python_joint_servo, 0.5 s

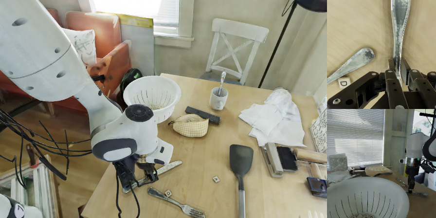R joints 6 19 -9 -149 9 166 -9, 426 -35 23, -1 0 -100, 1 100 0, 15. Camera 328 -348 688, 35 63 -70, 87 -50 -2
arm.servo_j([0.102, 0.325, -0.151, -2.595, 0.155, 2.899, -0.162])
arm.gripper.move(0.015)

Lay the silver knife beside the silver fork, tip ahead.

arm.servo_j([0.080, 0.357, -0.133, -2.563, 0.162, 2.902, -0.182])
arm.gripper.move(0.000)
